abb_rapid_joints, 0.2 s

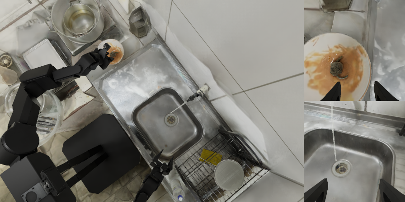R joints -4 38 18 -114 -36 -9 37, 441 -230 276, 86 31 -42, 33 -94 0, 64. L joints 27 -50 -28 96 49 29 -63, 502 406 276, 61 10 -79, 14 -99 -2, 40. Camera 489 -26 1287, 6 8 -99, 81 -58 0
T_ROB_R: MoveAbsJ [-3.7,38.2,17.6,-114.0,-36.4,-8.9,36.7], vmax, fine, tool0;
T_ROB_R: g_MoveTo 63.5;
T_ROB_L: MoveAbsJ [27.2,-50.1,-27.6,96.0,49.3,29.3,-62.6], vmax, fine, tool0;
T_ROB_L: g_MoveTo 39.9;

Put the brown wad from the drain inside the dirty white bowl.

T_ROB_R: g_MoveTo 65.1;
T_ROB_L: MoveAbsJ [23.9,-46.3,-29.7,108.5,41.3,38.5,-62.5], vmax, fine, tool0;
T_ROB_L: g_MoveTo 40.3;
